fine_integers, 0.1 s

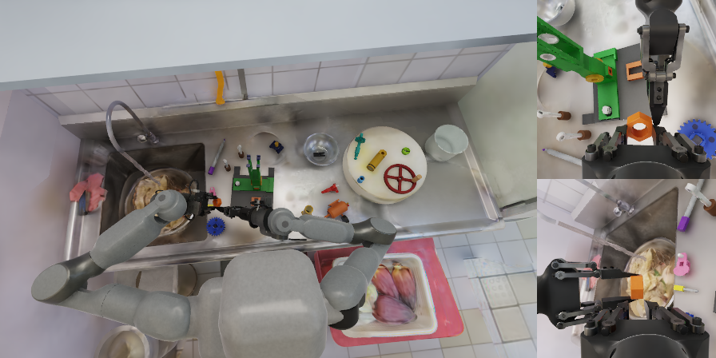R 358 142 199, 36 78 -51, 15 -59 -79, 24. L 385 157 196, 25 -37 -89, -91 22 -34, 34. Camera 75 -44 1285, 34 -2 -94, -10 -100 -2
35797,14191,19884,-21467,357,-4888,2400,38501,15699,19648,18152,-24292,7134,3369

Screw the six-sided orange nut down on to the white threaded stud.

35677,13644,19791,-21417,479,-4837,2302,38465,15685,19643,18148,-24280,7125,0
